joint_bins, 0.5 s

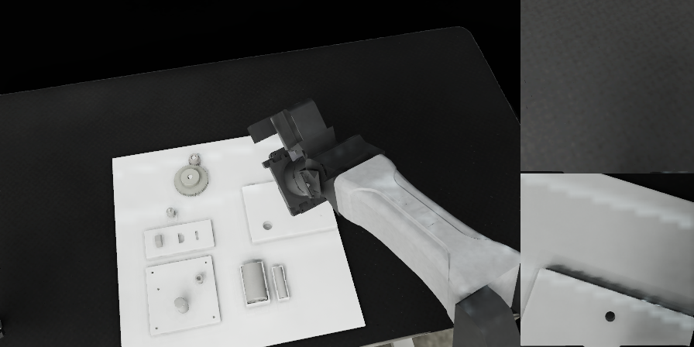R joints 16 114 87 -36 0 0, 427 -126 62, 43 13 -90, 28 -96 0, 0. L joints 22 93 47 -4 5 6, 348 383 34, 62 17 -76, 26 -97 -1, 10. Camera 145 -1 763, 44 -10 -89, -22 -98 0

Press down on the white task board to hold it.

128 132 123 136 128 128 0 100 107 132 120 120 112 0
